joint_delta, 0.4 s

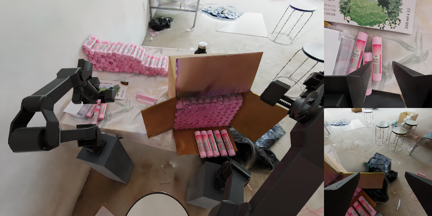R joints -27 43 73 -65 1 1, 181 -381 332, 72 -39 -57, -48 -88 0, 86. L joints 19 61 40 -53 1 0, 195 350 81, 26 8 -96, 32 -95 1, 39. Camera -155 -71 653, 56 15 -81, 26 -97 0

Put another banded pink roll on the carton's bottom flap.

L491545412629497496500
